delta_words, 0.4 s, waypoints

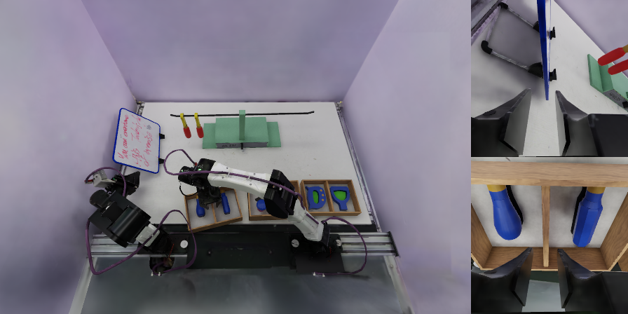R -105 874 303, -1 100 7, 97 -1 24, 30. L -439 848 428, -4 13 99, 76 -64 12, 30. Camera 950, -1 86 52, 100 1 0

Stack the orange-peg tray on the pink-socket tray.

R right 1 down 38 away 1 ccw 1 open 1 L right 0 close 1
